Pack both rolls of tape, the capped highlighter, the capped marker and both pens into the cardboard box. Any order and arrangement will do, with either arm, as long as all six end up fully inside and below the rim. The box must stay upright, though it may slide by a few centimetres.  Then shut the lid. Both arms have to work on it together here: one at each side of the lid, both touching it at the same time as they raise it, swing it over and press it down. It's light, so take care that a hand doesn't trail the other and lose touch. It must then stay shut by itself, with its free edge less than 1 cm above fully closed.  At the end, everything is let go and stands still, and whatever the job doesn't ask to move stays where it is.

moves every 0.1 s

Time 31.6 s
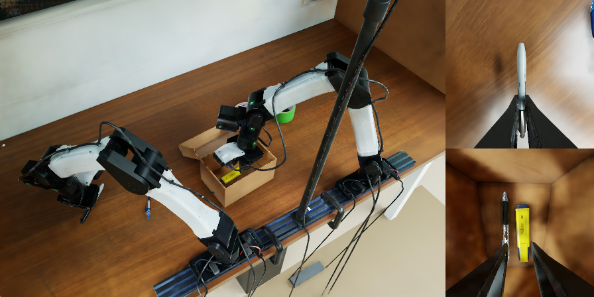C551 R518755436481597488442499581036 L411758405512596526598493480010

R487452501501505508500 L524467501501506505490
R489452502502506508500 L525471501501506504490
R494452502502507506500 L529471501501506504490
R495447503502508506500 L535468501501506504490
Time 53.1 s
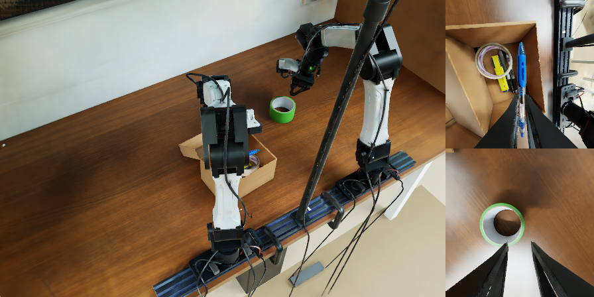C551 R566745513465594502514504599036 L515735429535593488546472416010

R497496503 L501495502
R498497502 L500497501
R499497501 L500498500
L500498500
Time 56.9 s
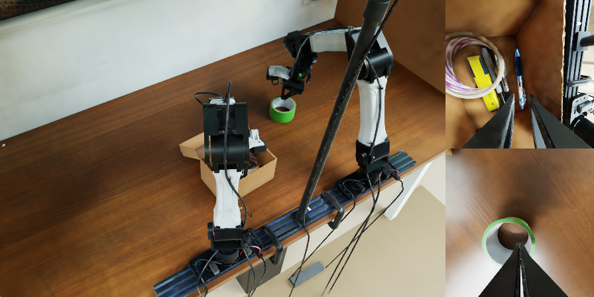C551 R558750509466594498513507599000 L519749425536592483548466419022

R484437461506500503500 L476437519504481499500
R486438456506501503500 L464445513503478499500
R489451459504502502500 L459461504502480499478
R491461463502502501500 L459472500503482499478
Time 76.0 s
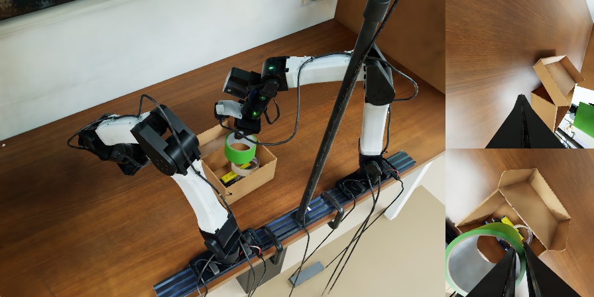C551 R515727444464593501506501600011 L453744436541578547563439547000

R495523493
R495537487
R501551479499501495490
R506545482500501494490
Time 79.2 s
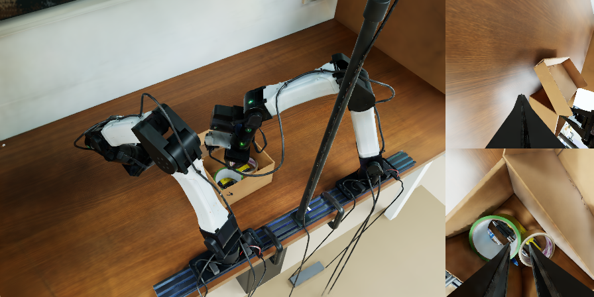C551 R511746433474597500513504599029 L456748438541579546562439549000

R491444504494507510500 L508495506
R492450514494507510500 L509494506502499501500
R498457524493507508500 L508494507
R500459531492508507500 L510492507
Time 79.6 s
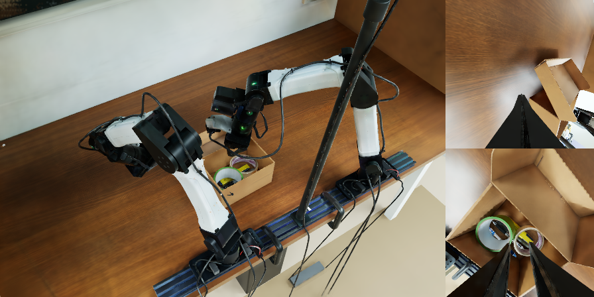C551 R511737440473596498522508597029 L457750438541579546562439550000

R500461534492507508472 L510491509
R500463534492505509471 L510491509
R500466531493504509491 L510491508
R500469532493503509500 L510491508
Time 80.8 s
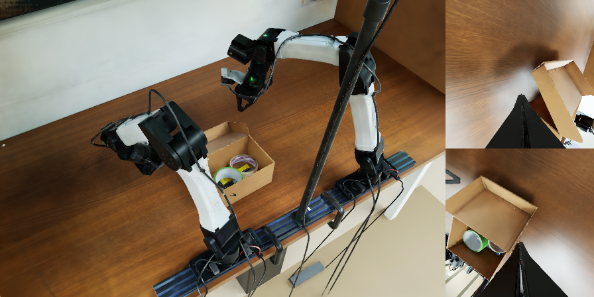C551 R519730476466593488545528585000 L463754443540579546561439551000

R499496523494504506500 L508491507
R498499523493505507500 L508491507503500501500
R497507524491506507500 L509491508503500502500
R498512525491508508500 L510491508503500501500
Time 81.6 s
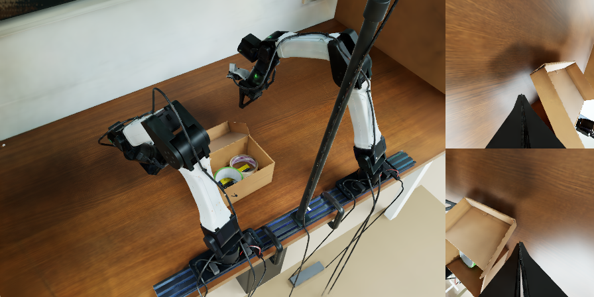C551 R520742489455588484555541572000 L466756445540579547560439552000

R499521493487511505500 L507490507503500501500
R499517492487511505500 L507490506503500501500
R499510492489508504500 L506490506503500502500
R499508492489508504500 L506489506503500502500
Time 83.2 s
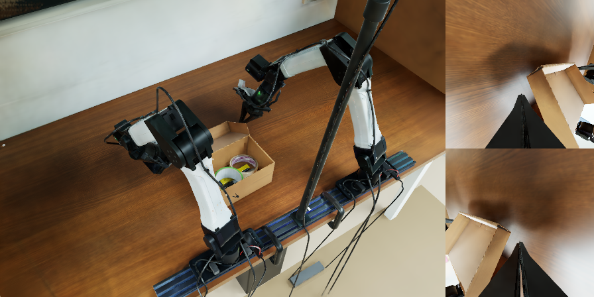C551 R520757486442579481566559547000 L469757446539579548559439553000

R497487500498500504500 L502491503
R497488500499500503500 L501494502
R497489500 L501498501
R497490500
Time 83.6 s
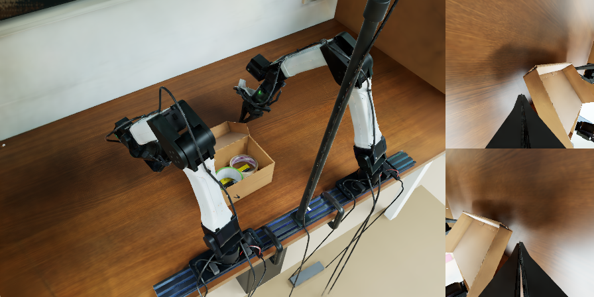C551 R520756485441578479565561545000 L469755447538579549560439552000

R497491501
R498493502
R498496501
R498498502
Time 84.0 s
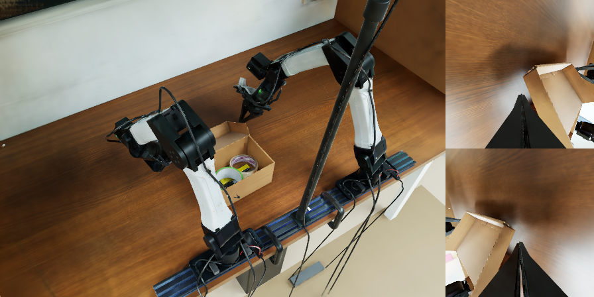C551 R520754485440577479564562545000 L469755447538579549560439552000

R498498502
R498498502
R498498502
R499499501
hold
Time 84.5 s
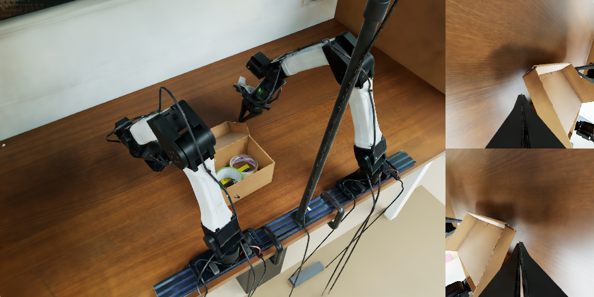C551 R520754486440577480564562545000 L469755447538578549560439551000

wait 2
R498500497 L502499501
R497500495500499500500 L504499503500502500500
R494501490500497500500 L509499505500503500500
R491501484500495500500 L511499506500504500500
R489500480500494500500 L511499506499504500500
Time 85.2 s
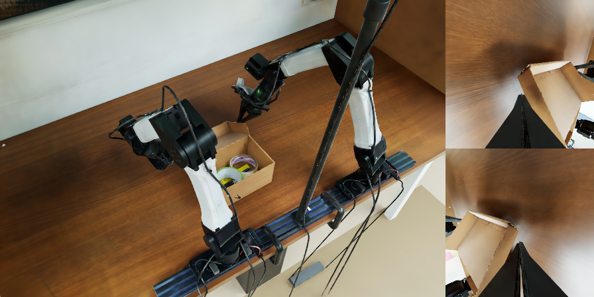C551 R518754483440577478563562547000 L472754449540578548562439549000

R489500481500494500500 L510499505499504500500
R491500484500495500500 L508499504
R493500487500496500500 L506499504500502500500
R495501489 L505499503
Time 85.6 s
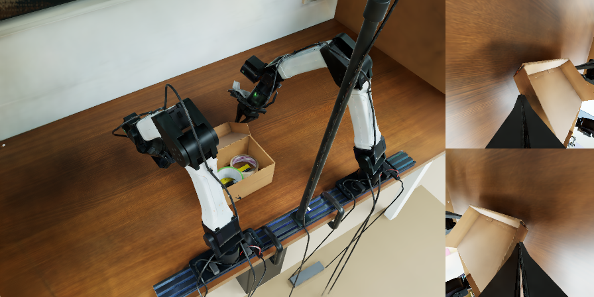C551 R516754480441577476561562549000 L474755449541579547563439548000

R495501490 L505499503500502500500
R495501490500497500500 L505499503
R495500490499497501500 L505499503
R495500490499497501500 L505498503
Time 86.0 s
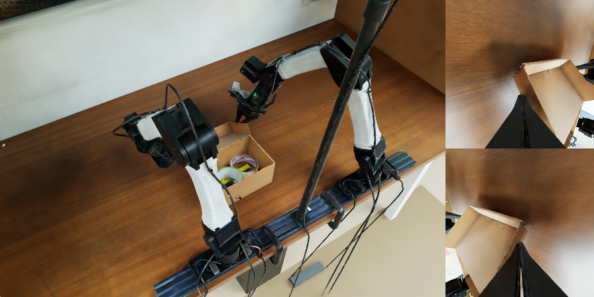C551 R516754480442578477562561550000 L474755449540579546564440548000

R495500490499497501500 L505498503
R492492493500497502500 L502490507
R490483496500497503500 L499482510502501500500
R488468500500497504500 L496469514504501501500
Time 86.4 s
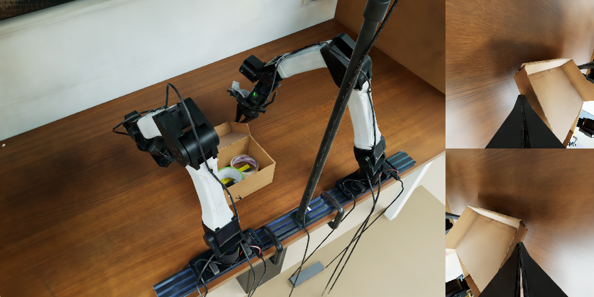C551 R516752480443579477563560550000 L474753450540580544565441548000

R486455502501497505500 L494458517505501501500
R488447500501497506500 L496450515505501500500
R490446497501497506500 L498447512505501500500
R494449491500497506500 L502448506505501499500
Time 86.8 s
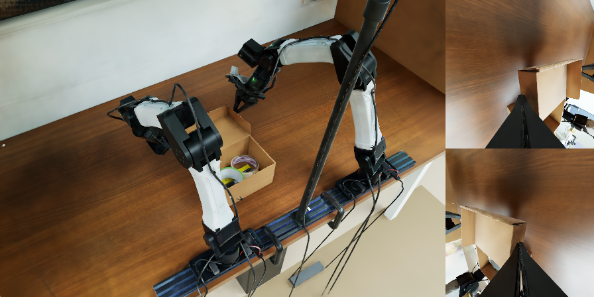C551 R515738481443579478562559551000 L473741451539581544566442548000

R497451488499497505500 L505449502505501499500
R501457483499497505500 L508453498505500499500
R502462481499497504500 L510457495505500499500
R503471479498497503500 L511464493505500499500
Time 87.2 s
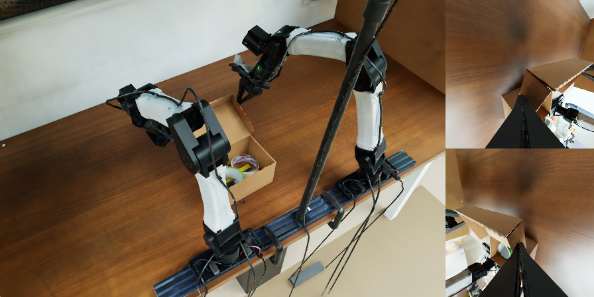C551 R517725478442578478561560552000 L475729448539581545566442548000

R504478478498498502500 L511470493504500498500
R502487481497498502500 L509477495504500498500
R502493483497498502500 L508483497504501497500
R502499482495498501500 L507487498503501496500
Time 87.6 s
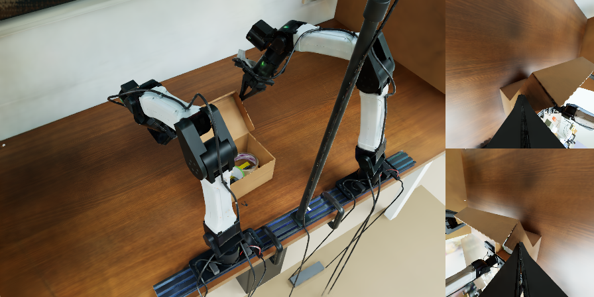C551 R519719475441578480561560553000 L477723445537581545567443547000

R502503483495497500500 L506491499502500496500
R500505484495497500500 L505492500503500496500
R499506486495497500500 L504493501503500496500
R499506486495497500500 L504493501503500496500
R499506486495497500500 L505493501503500496500
R499506486495497500500 L505493501503500496500
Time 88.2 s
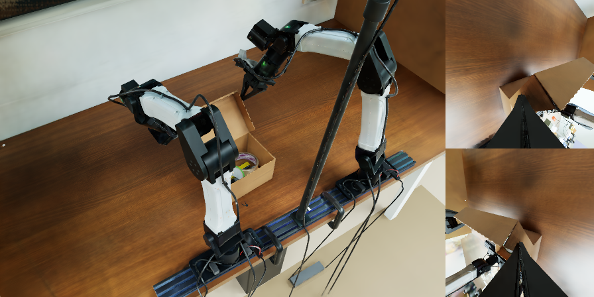C551 R519718475441578480561560553000 L478723445538581545567443547000

R499506487495498500500 L504494502503500496500
R499507487495498500500 L504494502503500496500
R498507488495498500500 L504495502503501497500
R498507488495497500500 L503495502502501497500
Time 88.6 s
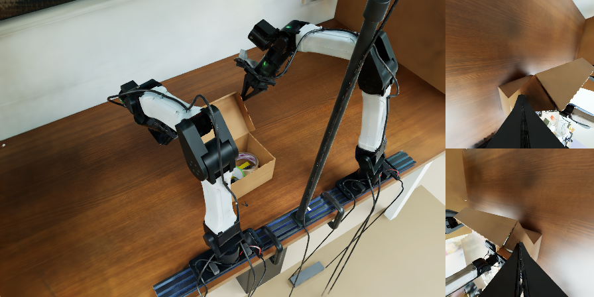C551 R520718474441578480561560552000 L478722444539580545566441547000

R497507488495497500500 L503495503502501498500
R497507488495497500500 L502495503503501498500
R497507489495497500500 L502496504503501498500
R497507489495497500500 L502496504503501498500
R500505485495497499500 L506495498502501498500
R503503481495497499500 L510494493501501497500
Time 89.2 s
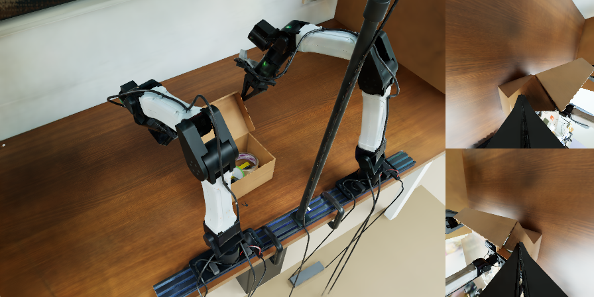C551 R520718474441578480561560552000 L478722444539580545565441548000

R509499472495497499500 L516489486501501497500
R514496466495498500500 L520486480501501497500
R518497460495498500500 L524488474501501498500
R519499457495498500500 L526492470502502498500
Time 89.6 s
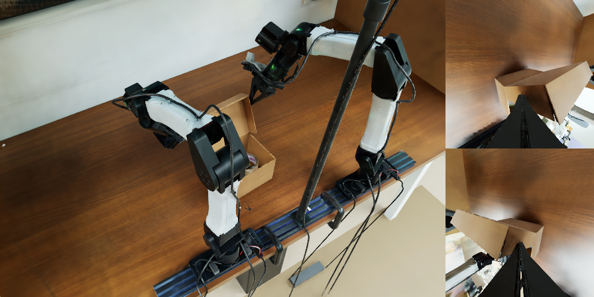C551 R526715466441578480561559553000 L484718436539580545565441548000

R519504456495498500500 L527499469502502498500
R519509457495498501500 L526505470501502498500
R518516459494498500500 L526513472501502497500
R518521460494498500500 L525519473501502497500
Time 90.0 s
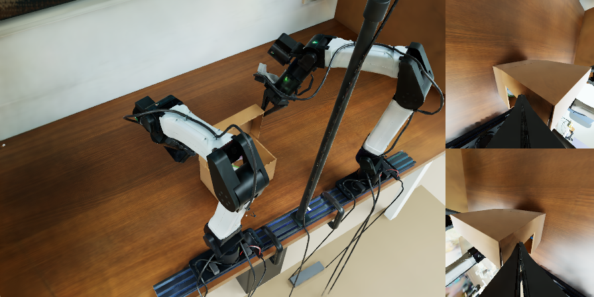C551 R534717454442579480561558554000 L492719425538580546565441548000

R516527462494498500500 L523526475501502497500
R514530464494499501500 L521530478501502497500
R512534467494499500500 L518536482500502497500
R511537470493499500500 L516541485500502496500
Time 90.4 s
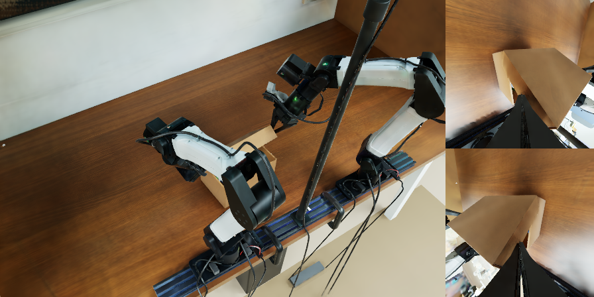C551 R540727445442579481561557554000 L498729417538580546566442547000

R505525478493498501500 L511529492500502496500
R503526481493498501500 L508527495500501495500
R501530483494498501500 L506528497500501496500
R502529483493497500500 L506526497499501495500
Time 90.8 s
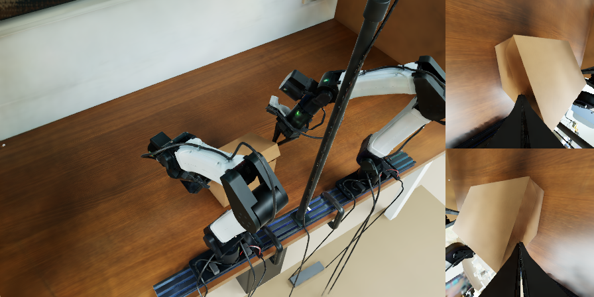C551 R542736442442579481562558553000 L499738415538580546566442547000

R501528485493497499500 L507523498499501495500
R501528487493497499500 L506521500499501494500
R501530487493497498500 L506520500498501494500
R501524487493497498500 L506514500498501494500
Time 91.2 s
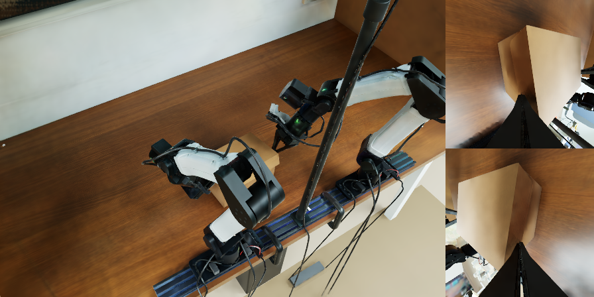C551 R543742442442579482562558553000 L499743414539580545566442547000

R501522488493497498500 L506511500499501495500
R501521488493496498500 L506510500500501495500
R501522489493496498500 L506510500500501495500
R501520489493497498500 L506509500500501495500
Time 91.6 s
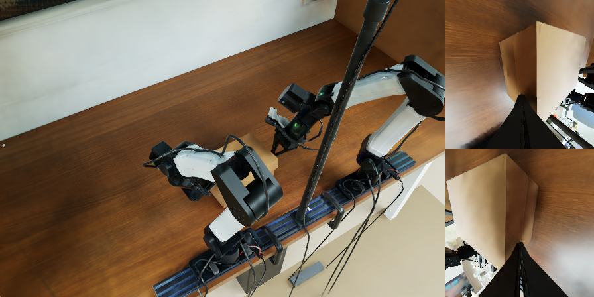C551 R542747442442579481562558553000 L499746414539581544566442548000

R501516488493497499500 L506507501500501495500
R502515489493497499500 L506506501500501495500
R502517489493497498500 L506504501500500495500
R502519490493496498500 L507504501500500494500
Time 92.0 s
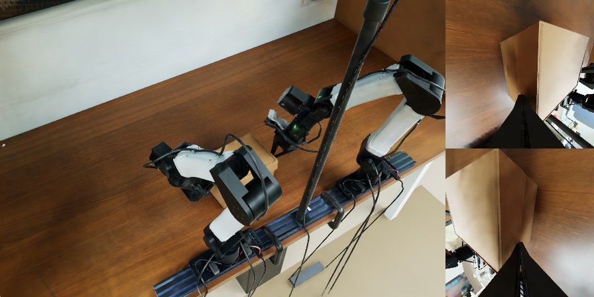C551 R542749442442579481562558553000 L499747414538581544566442548000

R502517490493497498500 L507503501501500494500
R502513490494497498500 L507503501501501494500
R503510490494497499500 L507503501500501494500
R503510490494497499500 L507503501500501494500
R503510490494497499500 L507503501501501494500
R503510490494497499500 L507502501501501494500
R503510490494497499500 L507502501501501494500
R503510490494497499500 L507502501501500494500
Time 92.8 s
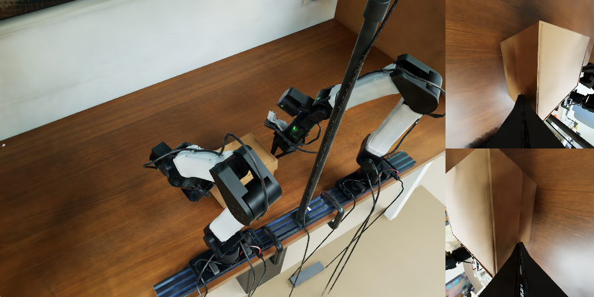C551 R542750442442579481562558552000 L499747414538581544566443548000

R504513495494499498500 L503505500501498494500
R505516500494501499500 L499507499501496494500
R509516515494507499500 L489508496501490494500
R513515529495513498500 L480508493500486496500
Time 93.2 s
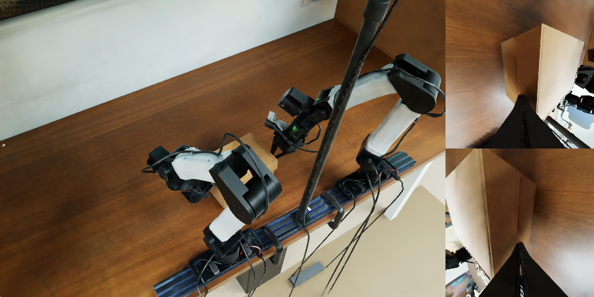C551 R542751444439577480562562549000 L498747415539577549560438550000

R513514526497512496500 L481509493498489498500
R518507526498511495500 L476508487496488501500
R522498528498511495500 L470505483494486501500
R519494528499510496500 L472505483494488502500
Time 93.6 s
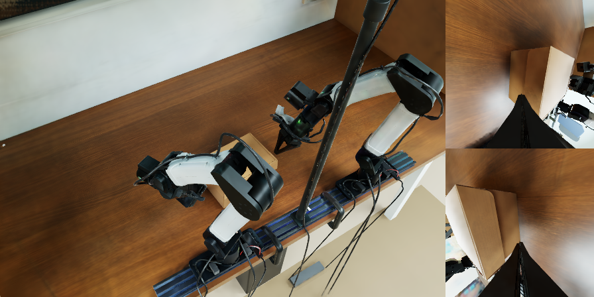C551 R547751450440578483570561537000 L492746413534575557550434557000

R512470517503501500500 L479487484494499503500
R511453506504493501500 L482468484495507505500
R511440502505489503540 L480455487497514508540
R509437503506487505540 L480453487499518510540
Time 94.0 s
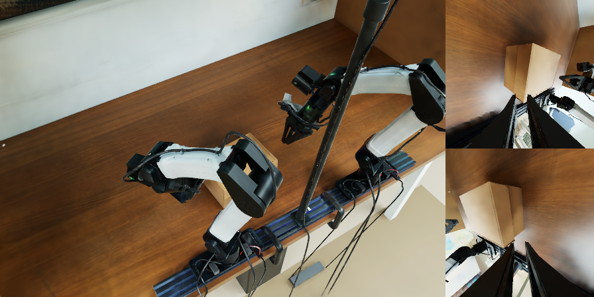C551 R553736448443579477569561539028 L491732409541574554548433556028

R509443502506487504540 L482459486498519510540
R509448502506487504540 L482464486498519511540
R505467505506491504540 L483483487497514510540
R501485509506495504526 L483499489496509509525
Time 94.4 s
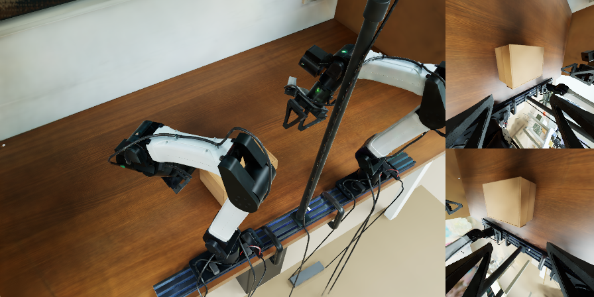C551 R555720446443577472561562548087 L490718408545573551558432545087

R501498509504498501510 L487509488493505507510
R502502509503500499500 L488509488492503506500
R502502510503501499500 L488509489492503505500
R502502510 L488508489492502505500
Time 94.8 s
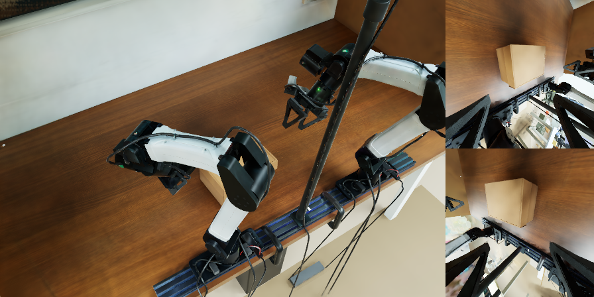C551 R555720447442577472560563550093 L489718408545574550561434544093

R501502508 L490508490493502504500
R501502506 L493507491494501503500
R501502505 L496505494495501502500
R501503504 L498503496497501501500
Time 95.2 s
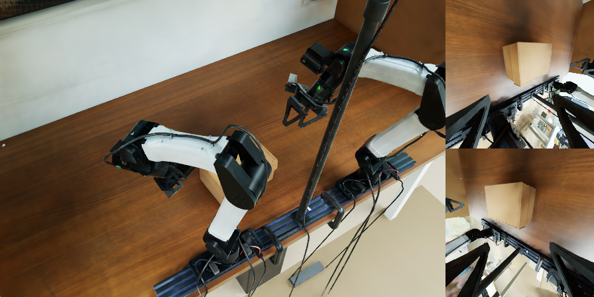C551 R555719448442577474560562551093 L487720406543578546563438546093

R500503502 L499501498
hold
hold
hold
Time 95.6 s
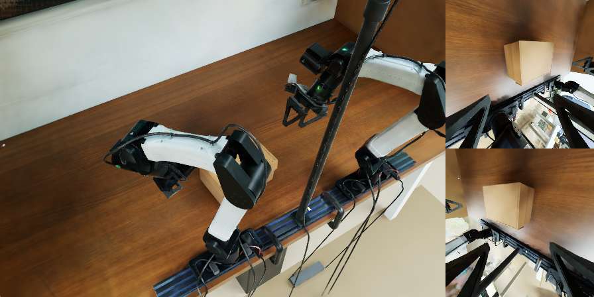C551 R556720448443578475561561551093 L487720405543579544564439546093

hold
hold
hold
hold
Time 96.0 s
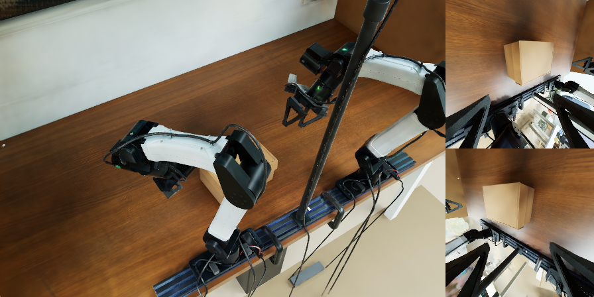C551 R556720448443578475561561551093 L487720405543579544564439547093

hold
hold
hold
hold
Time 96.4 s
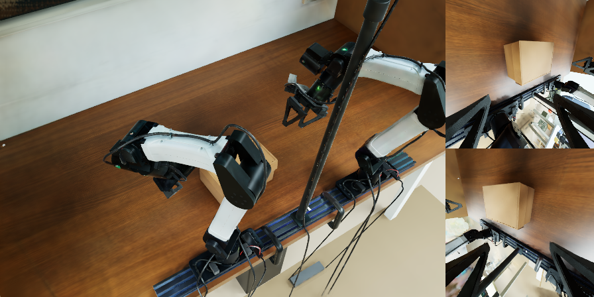C551 R556720448443578475561561551093 L487720405543579544564439547093

hold
hold
hold
hold
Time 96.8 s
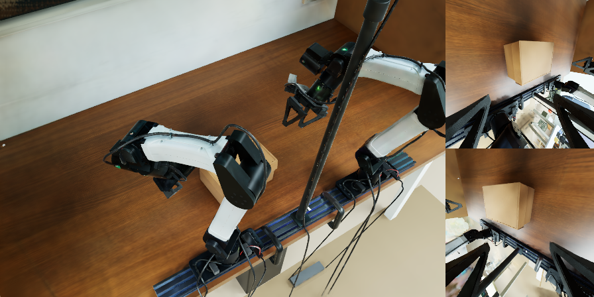C551 R556720448443578475561561551093 L487720405543579544564439547093

done
